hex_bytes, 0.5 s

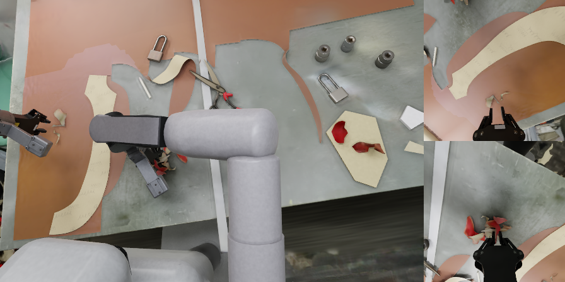R -285 826 193, 0 100 0, -88 -1 -47, 10. L -627 763 299, 0 97 26, -54 22 -81, 24. Camera 852, -12 95 29, 99 13 0

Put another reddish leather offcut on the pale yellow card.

8018117C08087EF7F3FFF800800800800800800A86
